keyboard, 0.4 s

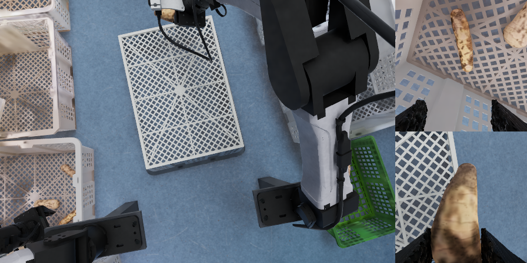R -47 602 358, -44 88 20, -4 -24 97, 40. L -413 742 -202, 16 99 -4, -50 11 86, 55. Camera 862, 1 100 9, 100 -1 0

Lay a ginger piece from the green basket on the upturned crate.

R> a19 f29 w15 i1 q4 j1 x40 L> d2 f24 s4 q1 l1 x1
